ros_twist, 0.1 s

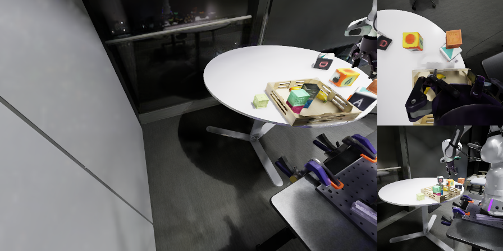R 381 -355 176, -13 -31 -94, -91 42 -2, 88. Camera 139 544 543, 65 -24 -72, -43 -90 -8

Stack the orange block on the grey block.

twist: {linear: {x: -0.080, y: -0.139, z: -0.011}, angular: {x: -0.26, y: 0.13, z: 0.20}}
gripper: {position: 0.088}
